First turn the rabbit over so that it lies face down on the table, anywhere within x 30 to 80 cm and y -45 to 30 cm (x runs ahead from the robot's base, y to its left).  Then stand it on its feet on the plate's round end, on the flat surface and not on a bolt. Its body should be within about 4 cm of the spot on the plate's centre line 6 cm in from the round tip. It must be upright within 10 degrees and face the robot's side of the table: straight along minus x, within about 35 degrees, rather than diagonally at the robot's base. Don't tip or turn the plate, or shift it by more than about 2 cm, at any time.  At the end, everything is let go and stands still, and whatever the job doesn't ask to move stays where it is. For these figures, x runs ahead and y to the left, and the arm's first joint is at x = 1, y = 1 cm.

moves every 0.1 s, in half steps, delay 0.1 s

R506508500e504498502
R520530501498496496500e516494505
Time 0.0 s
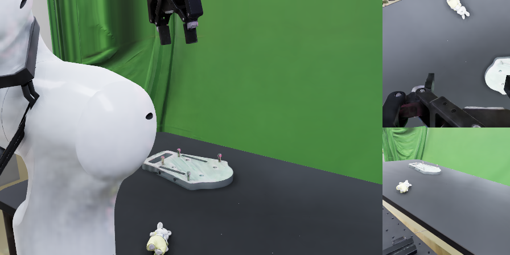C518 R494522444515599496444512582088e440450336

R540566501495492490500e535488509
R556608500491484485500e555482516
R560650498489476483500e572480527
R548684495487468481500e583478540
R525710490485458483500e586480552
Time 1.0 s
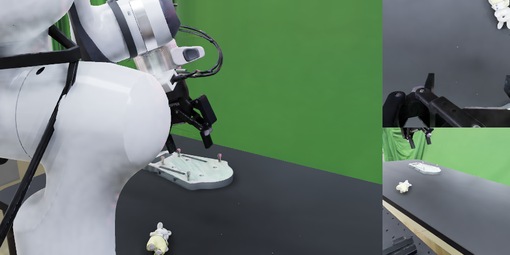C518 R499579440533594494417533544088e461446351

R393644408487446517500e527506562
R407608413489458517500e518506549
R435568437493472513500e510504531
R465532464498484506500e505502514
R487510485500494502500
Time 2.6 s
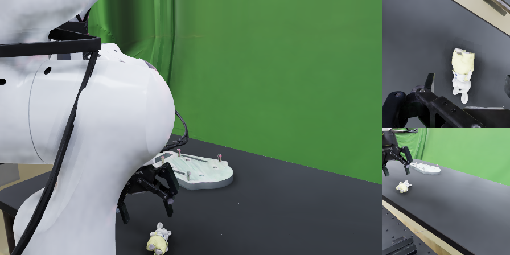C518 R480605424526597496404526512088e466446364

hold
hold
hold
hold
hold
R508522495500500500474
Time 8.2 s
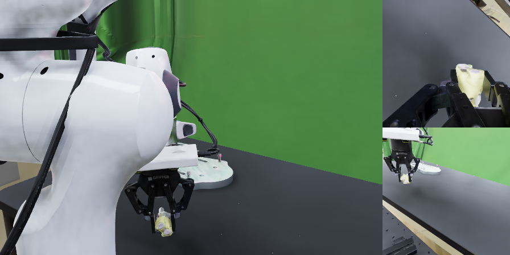C518 R487608423506599487400505492036e469448370

R517484543477458544490
R521496543477460542490
R523508540477462542490
R525516540475464542490
R525522542475466542490
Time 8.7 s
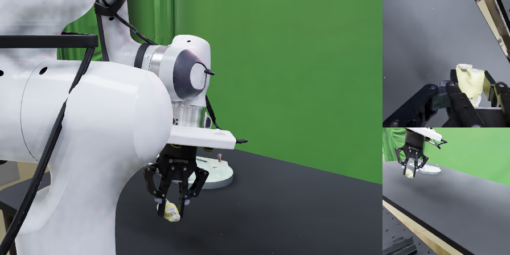C518 R490602427487595472408478468036e471449374

R523524544475466542490
R523524546475466542490
R522526549477466542490
R518526549477466542490
R516526549477466542490
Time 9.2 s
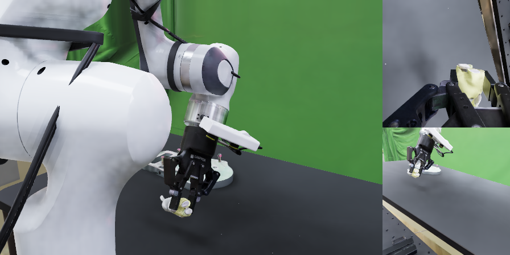C518 R495601431474585454425452455036e477456389

R516526549475466544490
R518528549475466544490
R519534547475464542490
R521542545475464542490
R519554541475464540490
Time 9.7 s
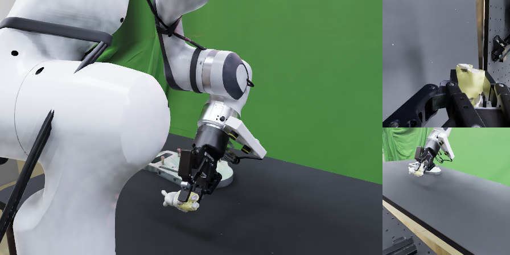C518 R498601436466570437450430450036e484468403

R517562537475464540490
R512558531482474529490
R508560527486480523490
R504554522489484519490
R501548518491486517490
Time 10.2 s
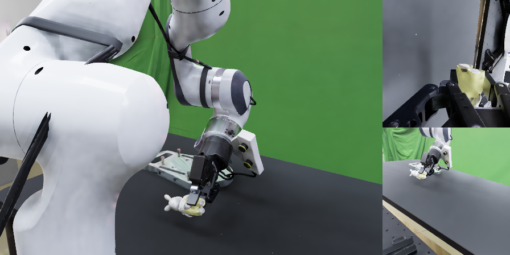C518 R501606439466556424472417452036e489483415

R499546516491488515490
R499540514493490513490
R497540510495494510490
R495542508497496508490
R494544506496496506490
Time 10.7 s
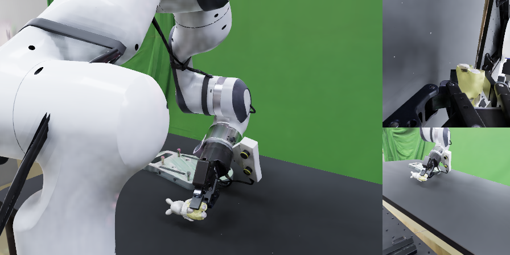C518 R503609441467552421478415453036e490490418

R492538505496496506490
R490534505496496506490
R490530505496496506490
R490528505496496504490
R492526503496498504490
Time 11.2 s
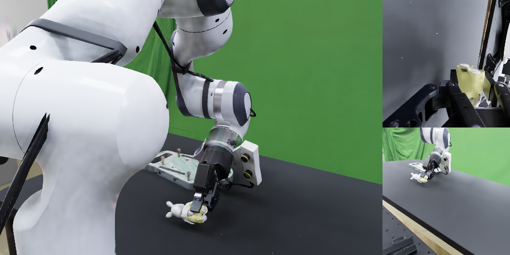C518 R503611441467551421479414453035e491492419

R492526503498498504490
R492524503
R494518502
R498510502
hold
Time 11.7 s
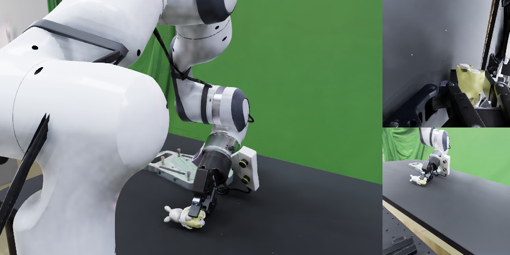C518 R502614442467550420481413454035e491495420

hold
R500494500
R500496498
R500496498
R500496496
R498496496
R498496498
R498496498
R498496498
R498496500508500497514
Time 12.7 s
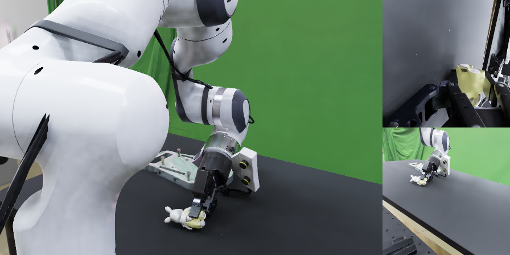C518 R502615442467550420481413454035e491495420

R500496502518500493505
R503498510533500488505
R505500514543500483500
R505502518549500480500
R505500518551500480500
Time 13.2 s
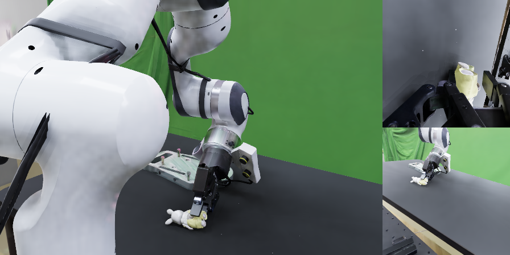C518 R503615445471563428476422442040e490488417

R507502520553500478500
R508504522553500478500
R508504523551500480500
R510502525549500480500
R510498523545500483500
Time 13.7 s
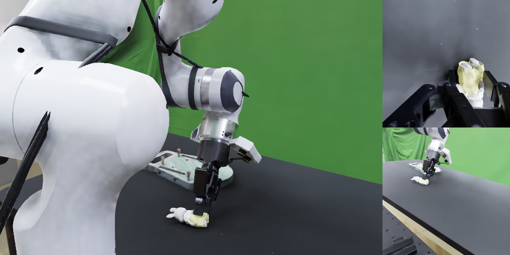C518 R506616451480585451468447421040e486473407

R510496527545500483500
R507472520543500483507
R505450514541500483507
R496450504526498478506
R486454497514496471500
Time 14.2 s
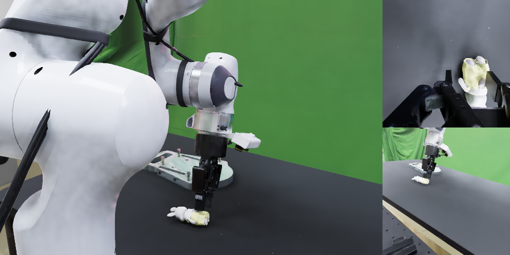C518 R507613455490596473464471411048e482464398

R474466498505494460500
R464474503500494452500
R462478505498494450500
R464478507500496448500
R468480506500496448506
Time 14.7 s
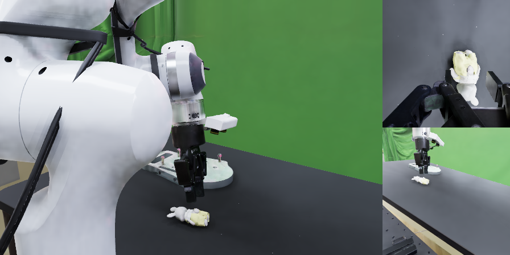C518 R502607454516595473464480409048e473458393

R472480502498496448506
R470486504496496448500
R468492506496496446500
R469500510496496446500
R469506516498496446500
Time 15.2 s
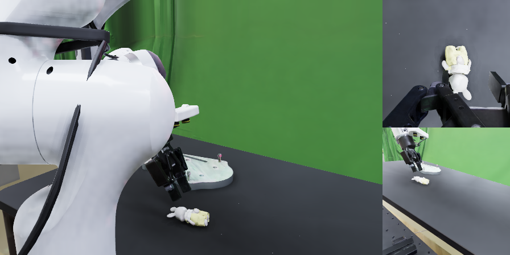C518 R495604452547584472465488407055e464458395

R482510521499498460500
R484512523499498464500
R490512523500500468500
R490510523500498468500
R488510523502498472500
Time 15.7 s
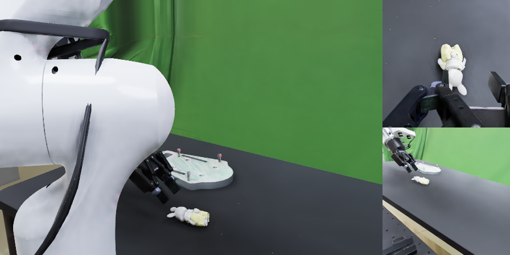C518 R490605452566569471466493406055e456463400

R486510523502498474500
R484510521502498474500
R484510521502498474500
R486510521502498478500
R489510521503498484500
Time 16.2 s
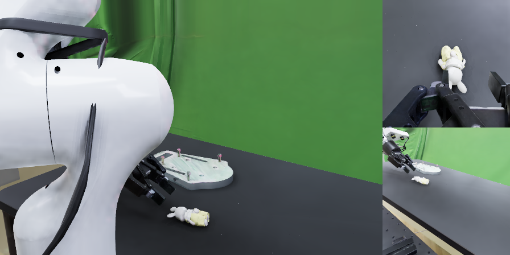C518 R487605452576559471467497406055e450467405

R493508521503500488500
R497506518503500492500
R499506518504500494500
R497506516504500496500
R497506512
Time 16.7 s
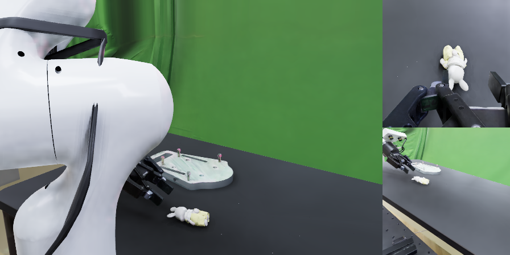C518 R487606453578555472467498406055e448469407

R497504508
R498502504
hold
hold
hold
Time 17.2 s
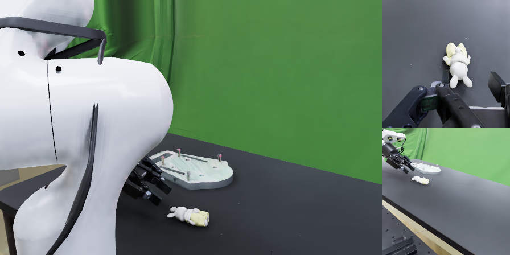C518 R486606455579554472467499406055e447471408

hold
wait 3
R514516497497498492500
R528534494495496486500
R526534494495496486500
R528542496495496484500
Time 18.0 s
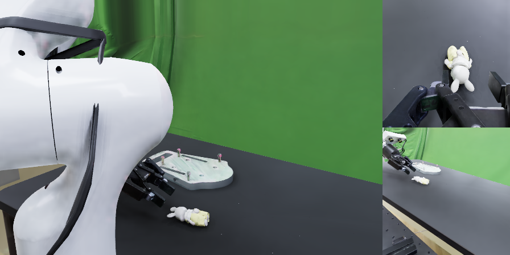C518 R488608454581552473468499405055e446472409

R526542498497498484500
R524538500497498484500
R518532503497498486500
R518524501497498490500
R516518501
